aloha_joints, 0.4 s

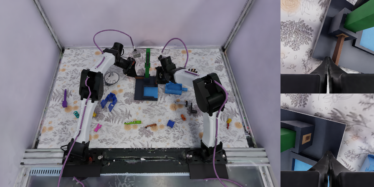R joints 24 119 78 -10 -5 21, 444 -80 34, 54 34 -77, 16 -94 -30, 0. L joints -15 150 131 -52 54 38, 486 45 43, -3 -82 -57, -89 -24 38, 0. Camera -192 20 958, 51 0 -86, -1 -100 0
[-0.264, 2.623, 2.290, -0.903, 0.935, 0.666, 0.00, 0.414, 2.074, 1.359, -0.183, -0.093, 0.374, 0.00]

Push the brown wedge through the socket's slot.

[-0.306, 2.620, 2.305, -0.904, 1.027, 0.663, 0.00, 0.417, 2.104, 1.339, -0.213, -0.095, 0.373, 0.00]
